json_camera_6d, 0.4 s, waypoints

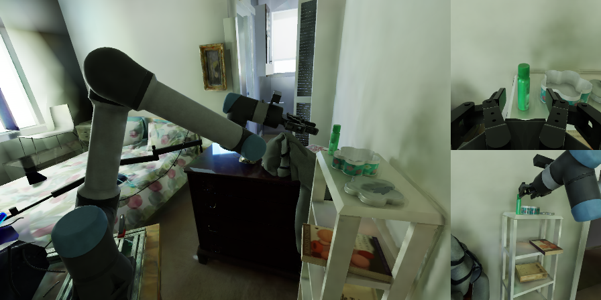R 285 -73 679, 94 32 -12, -25 38 -89, 53. Camera 562, -9 -92 -37
{"arm": {"position": [0.285, -0.073, 0.679], "rotation": [0.235, -0.867, -0.440, -0.246, 0.385, -0.890], "gripper": 0.053}}

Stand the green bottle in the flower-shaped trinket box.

{"arm": {"position": [0.354, -0.051, 0.674], "rotation": [0.240, -0.865, -0.441, -0.247, 0.385, -0.889], "gripper": 0.053}}
